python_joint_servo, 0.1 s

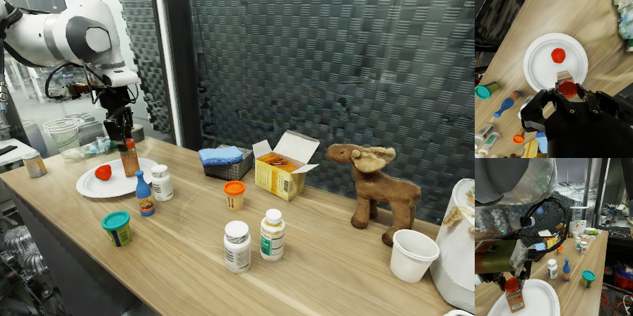R joints 27 30 5 -100 -4 130 75, 569 340 100, 0 0 -100, 67 75 0, 43. Camera 317 -328 373, 65 62 -45, 68 -73 -2
arm.servo_j([0.468, 0.526, 0.081, -1.751, -0.073, 2.262, 1.315])
arm.gripper.move(0.043)

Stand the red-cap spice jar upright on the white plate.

arm.gripper.move(0.062)
